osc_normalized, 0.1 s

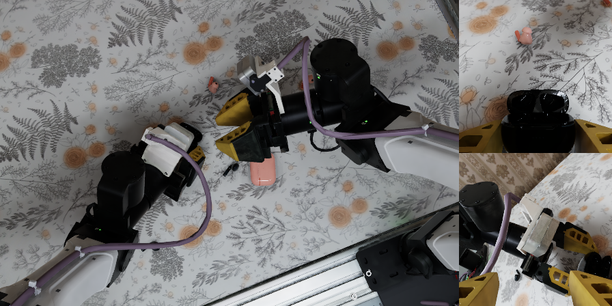R 281 -60 147, 17 96 -22, 76 -27 -59, 51. L 315 5 29, 51 -68 -53, -80 -61 1, 49. Camera 133 -6 762, 18 -8 -98, -36 -93 1

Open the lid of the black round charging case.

[-0.003, 0.000, 0.002, 0.000, 0.000, 0.000, -0.09, -0.003, 0.002, -0.003, 0.000, 0.000, 0.000, 0.08]
